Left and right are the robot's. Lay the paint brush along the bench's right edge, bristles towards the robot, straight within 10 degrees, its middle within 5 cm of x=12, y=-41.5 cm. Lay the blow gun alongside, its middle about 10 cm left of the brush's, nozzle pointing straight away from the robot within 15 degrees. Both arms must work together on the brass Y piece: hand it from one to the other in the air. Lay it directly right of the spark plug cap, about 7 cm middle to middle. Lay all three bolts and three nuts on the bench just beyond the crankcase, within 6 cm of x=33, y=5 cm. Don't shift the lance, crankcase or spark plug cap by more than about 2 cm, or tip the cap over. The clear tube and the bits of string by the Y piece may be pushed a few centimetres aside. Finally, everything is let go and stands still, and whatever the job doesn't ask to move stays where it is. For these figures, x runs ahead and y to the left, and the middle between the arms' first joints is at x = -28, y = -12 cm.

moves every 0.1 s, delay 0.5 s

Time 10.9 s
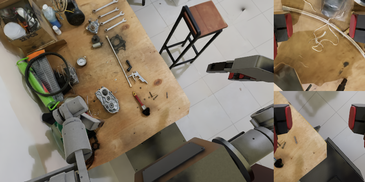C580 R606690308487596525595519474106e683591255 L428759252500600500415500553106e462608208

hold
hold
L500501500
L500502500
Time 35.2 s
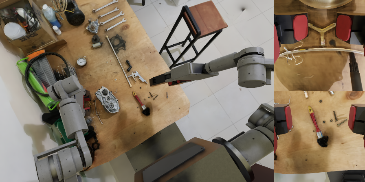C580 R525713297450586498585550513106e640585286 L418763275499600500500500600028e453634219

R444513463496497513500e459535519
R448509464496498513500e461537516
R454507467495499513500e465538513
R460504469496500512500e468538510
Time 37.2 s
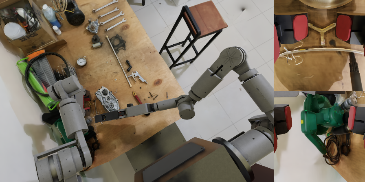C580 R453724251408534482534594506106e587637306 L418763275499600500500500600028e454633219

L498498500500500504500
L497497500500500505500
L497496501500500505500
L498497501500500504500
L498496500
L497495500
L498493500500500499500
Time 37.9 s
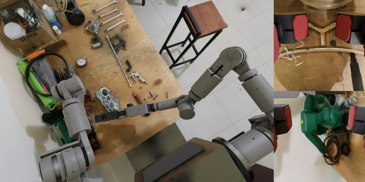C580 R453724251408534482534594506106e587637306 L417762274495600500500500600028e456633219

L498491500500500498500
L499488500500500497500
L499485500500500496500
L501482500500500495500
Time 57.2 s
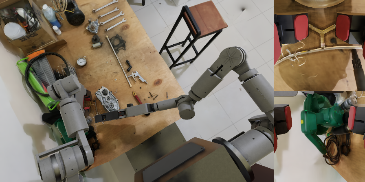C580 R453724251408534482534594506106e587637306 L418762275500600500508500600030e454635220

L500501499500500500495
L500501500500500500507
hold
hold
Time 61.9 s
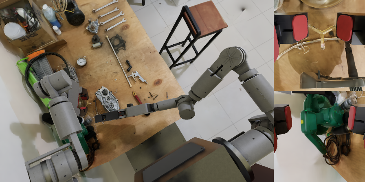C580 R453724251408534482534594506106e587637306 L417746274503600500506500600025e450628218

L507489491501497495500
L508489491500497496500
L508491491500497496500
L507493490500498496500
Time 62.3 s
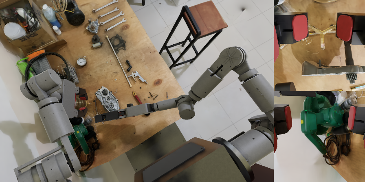C580 R453724251408534482534594506106e587637306 L419740272510600500502500600025e446625217

L505496493
L506497493501498498500
L507496491501498497500
L505496494
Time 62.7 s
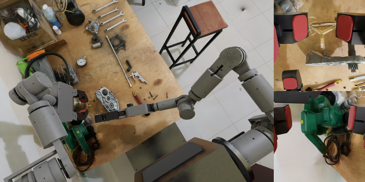C580 R453724251408534482534594506106e587637306 L422736268517599501497499600025e445619214

L505497493500498498500
L507497490500498497500
L506498493
L506498493500498498500e496489493
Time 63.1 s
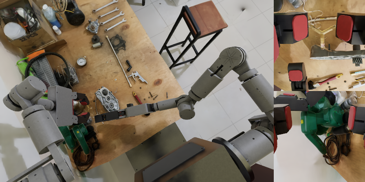C580 R453724251408534482534594506106e587637306 L425734263521598502494499600025e446614212

L507497490500498497500e494486491
L505497493
L505497493500498498500
L507497490500498497500
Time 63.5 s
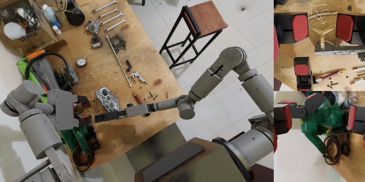C580 R453724251408534482534594506106e587637306 L427733260524597502492499600025e446610210

L506498493
L506498495500498498500
L508497493500497497500
L507497494501498497500e495490492
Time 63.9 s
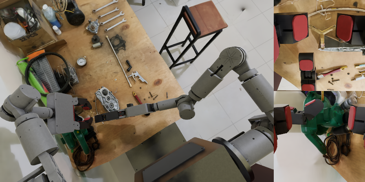C580 R453724251408534482534594506106e587637306 L430732257527596503490500599025e445607208

L507497496e496491493
L507496497500500499500
L508496497500499499500
L504498498
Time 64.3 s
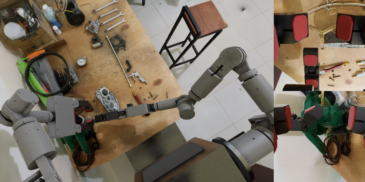C580 R453724251408534482534594506106e587637306 L433731253531595504487500599025e445604206

L504499499
L506498499
L506498499
L505498499
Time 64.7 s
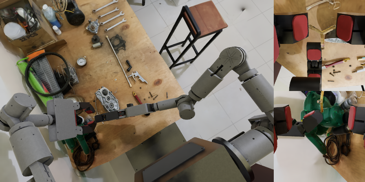C580 R453724251408534482534594506106e587637306 L436730252533594505485500599025e445601204

L505498500e498496496
L505498501e497497496
L504498500
L503499500
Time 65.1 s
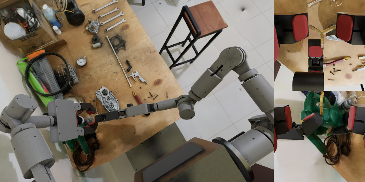C580 R453724251408534482534594506106e587637306 L438729251533594505485500599025e447599203

L503499500
L503499500
L503499501
L502499501
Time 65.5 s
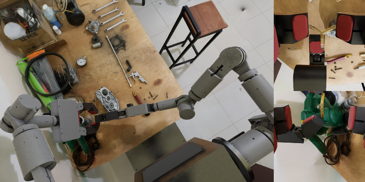C580 R453724251408534482534594506106e587637306 L440728251533594505486500599025e447598202

L502499500
L502499500
L503499500
L503499500e496498498
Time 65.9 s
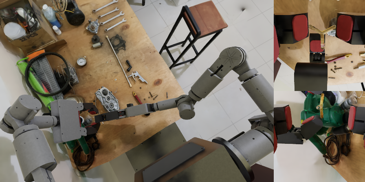C580 R453724251408534482534594506106e587637306 L441728251533594505485500599025e448598201

L502499501e495498498
L501499501
L502499500
L502499500
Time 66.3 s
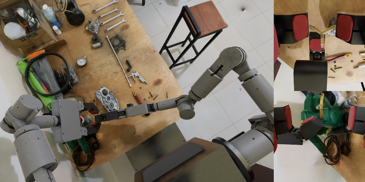C580 R453724251408534482534594506106e587637306 L442728251533594505485500599025e448597201

L502499501
L502499500
hold
hold
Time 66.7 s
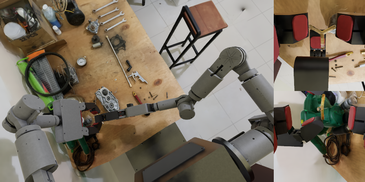C580 R453724251408534482534594506106e587637306 L443727252533594505485500599025e448596200

hold
hold
R500500503
R500501505
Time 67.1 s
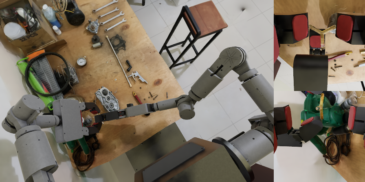C580 R453724251408534482534594506106e587637306 L443727252533594505485500599025e449596200

R499501505
R499500505
R500500505
R500501504
R500500502500500501495
R500500500499500500495
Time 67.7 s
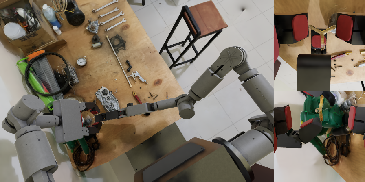C580 R452724253408534482534594506106e587637307 L443727252533594505485500599025e449596200

R500500500500500500493
R500500500500500500495
R499500500500500500493
R500500500500500500493
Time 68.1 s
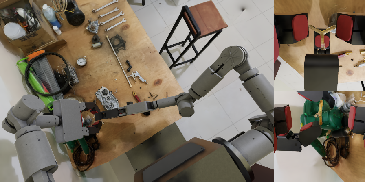C580 R452724254408534482533594506096e588637308 L443727252533594505485500599025e449596200

R500500500500500500493
R500500500500500500493
R500500500500500500493
R500500500500500500493
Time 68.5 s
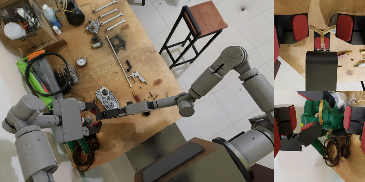C580 R452724254408534482533594505072e589638308 L443727252533594505485500599025e449596200

R500500500500500500493
R500500500500500500493
R500500500500500500493
R500500500500500500493
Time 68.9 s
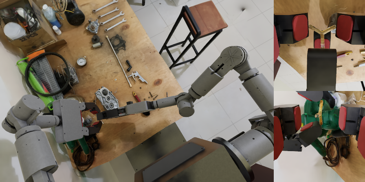C580 R452724254408534482533594505042e589638308 L443727252533594505485500599025e449596200

R500500500500500500496
R500500501500500500493
R500500500500500500496
R500500500500500500495 L498501500500500500507
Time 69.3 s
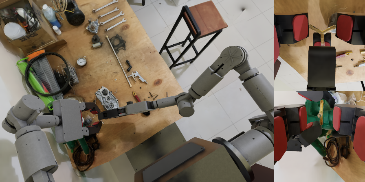C580 R452724254408534482533594505015e589638308 L444727252533594505485500599025e449596200

R500500500500500500496
hold
hold
R500500500500500500507
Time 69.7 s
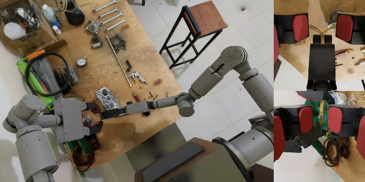C580 R452724254408534482533594505004e589638308 L444727252533594505485500599025e449596200

hold
hold
R499500500
hold
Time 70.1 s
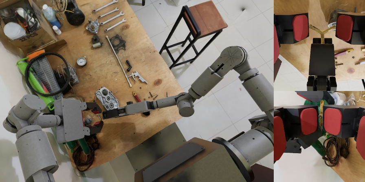C580 R452724254408534481534594506002e588638308 L445727252534594505486500599025e449596200

R499500500 L498500500
R498500500
R497501500
R497501500
R498501500
R498500500
R498500500
R498501499
R498500499
R498500500
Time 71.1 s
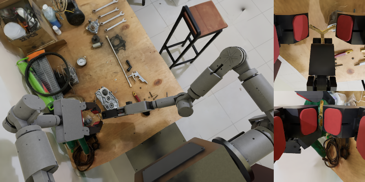C580 R451725254408534482533594506002e588638307 L444727252534594505486499599025e449596200

R497501500
R498501500
R498500500
R498500499
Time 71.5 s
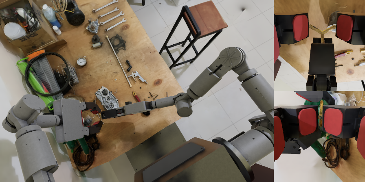C580 R450725254408534482534594506002e587639307 L444727252533594505486499599025e449596200

hold
R499500500
hold
hold
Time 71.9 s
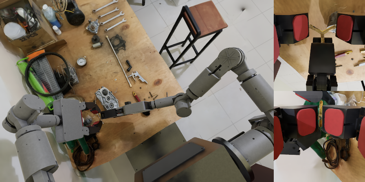C580 R449725254408534482534594506002e587639307 L444727252533594506485499599025e449596200

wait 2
L499500500500500500540
L498500500500500500540
L499500499500500500540
L498500499500500500540
L497499500500500500532
L497499500500500500515
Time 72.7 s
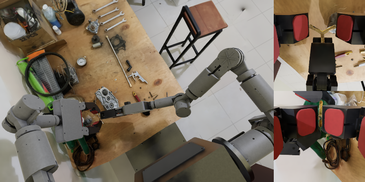C580 R449726254408534482534594506002e586639307 L443727252533594506485499599041e449596200

L493497499
L489494498
L489494499
L492496499
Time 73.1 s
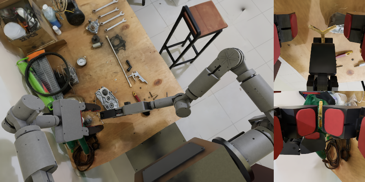C580 R449725254408534482534594506002e586639307 L443727252534594505485500599104e448596200

L493497499
L494497499
L494497499
L495497499e501504504
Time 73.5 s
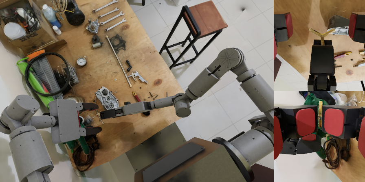C580 R449725254408534482534594506002e586639307 L440725251533594505485500599106e446596200

L495498499e503504505
L496498499
L498498500
L493495499
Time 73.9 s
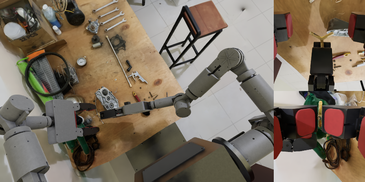C580 R449725254408534482534594506002e586639307 L437724251534594505485500599106e444596200

L486492498
L491495499
L498499499
hold
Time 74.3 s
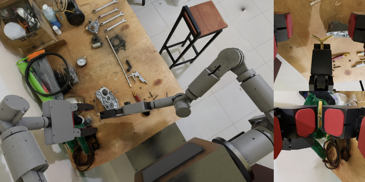C580 R449725254408534482534594506002e586639307 L435723251533594505485500599106e444597200

hold
hold
hold
R502502504501499499500e501495500
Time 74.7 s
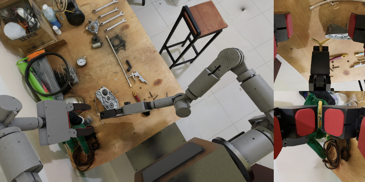C580 R449725254408534482534594506002e586638306 L431720250533594506485499599106e442597200

R509507517506496496500e506480500
R519515537511494492500e512463498
R531521564516495487500e518450495
R544521592519498483500e524443490
R553513612520503481500e526443486
R558503618520507482500e526451484
R553493605517509485500e523462485
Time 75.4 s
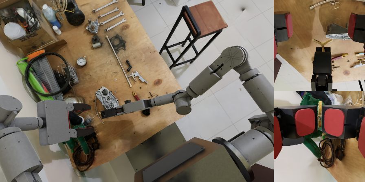C580 R453729261411541480539591515002e589630305 L432720250533594506485499599106e442597200

R535491569511507491500e515477490
R514495526504503497500e505491496
R503499503
hold
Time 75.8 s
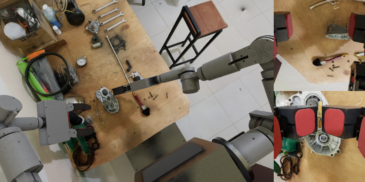C580 R474735305425567498562570536002e598610302 L432720250533594506485499599106e442597200

hold
hold
hold
R502503506499502499500e499502501
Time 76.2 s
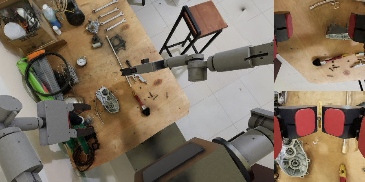C580 R483733323431572509569561538002e603602298 L432720250533594506485499599106e442597200

R506512521497508496500e494505501
R511521538495515493500e486508500
R516528548493522491500e480512499
R520530551492527491500e474514496
R523529544489531492500e472515495
R522527535487532493500e473518495
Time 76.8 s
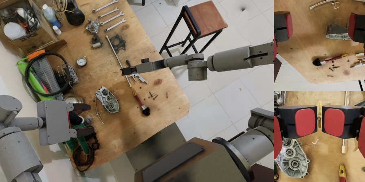C580 R484734327433573512572561533002e601603298 L432720250533594506485499599106e442597200

R520523523487532494500e475519495
R516519509487529495500e477517494
R512514502489525497500e481515494
R508510496491519498500e487511496
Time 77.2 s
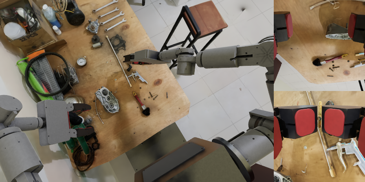C580 R492746349450583525585552494002e593609298 L432720250533594506485499599106e442597200

R504506495495510499500e492507497
R501503497498504500500e497502499
hold
hold
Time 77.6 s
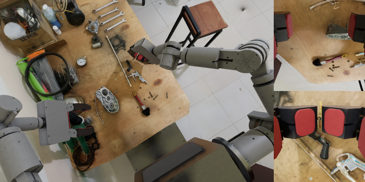C580 R499753356468591527575542449002e584615296 L432720250533594506485499599106e442597200

hold
hold
hold
R500501499
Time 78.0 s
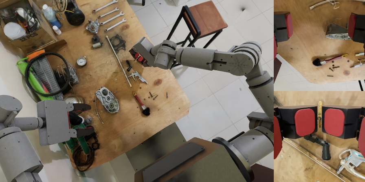C580 R500755355471592525570539440002e581617295 L432720250533594506485499599106e442597200

R499502499
R499502498
R499502498
R499502499
R499502499
R499502499
R499502498
hold
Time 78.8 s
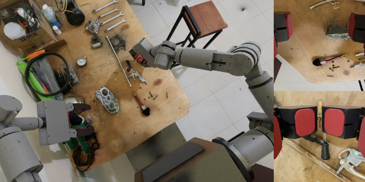C580 R500756354471592525570538440002e581618294 L432720250533594506485499599106e442597200

R500502500
R500502500
R500502500
R500503500
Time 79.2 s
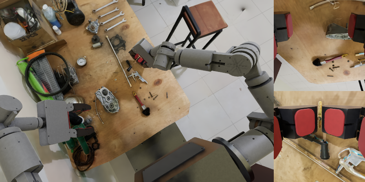C580 R499757354471592525570538440002e580618294 L432720250533594506485499599106e442597200

R500503500
R500502499
R500502500
R500502500
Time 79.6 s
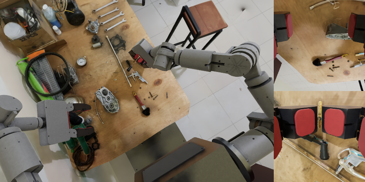C580 R499757353471592525570538440002e580618294 L432720250533594506485499599106e442597200

R500502500
hold
R500502500
R500502500
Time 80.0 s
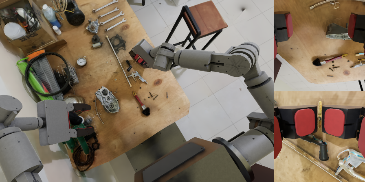C580 R499758353471592525570538440002e580619294 L432720250533594506485499599106e442597200

R500502500
R500502500
R500500500
hold
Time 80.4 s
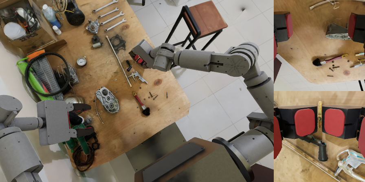C580 R499759353471592525570538440002e580619294 L432720250533594506485499599106e442597200

hold
hold
R500500500500500500514
R500500500500500500505
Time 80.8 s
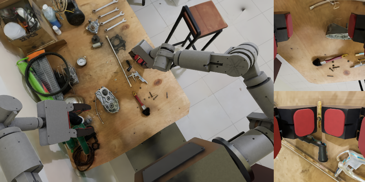C580 R499760353471592525570538440002e579620294 L432720250533594506485499599106e442597200

hold
R501499500
R501498500500500500505
R500498500500500500506
R500499499500500500509
R500500500500500500509
